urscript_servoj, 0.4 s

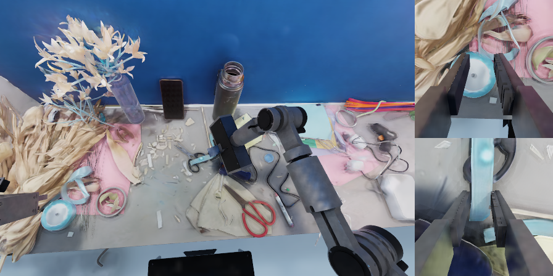R joints 153 -109 -78 -28 -3 83 -99, 526 -45 18, 10 30 -95, 93 30 19, 18. L joints -109 -83 105 -133 -9 134 -23, 391 411 138, 29 1 -96, 2 -100 -1, 21. Camera 306 22 622, 43 -8 -90, -7 -100 6
servoj([2.6735, -1.9074, -1.3653, -0.4970, -0.0499, 1.4410, -1.7273]) # right
rq_move(204) # right
servoj([-1.9060, -1.4494, 1.8413, -2.3286, -0.1613, 2.3382, -0.3934]) # left
rq_move(197) # left

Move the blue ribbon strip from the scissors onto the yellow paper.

servoj([2.6780, -1.9148, -1.3678, -0.5483, -0.0514, 1.4960, -1.7203]) # right
rq_move(255) # right
rq_move(200) # left
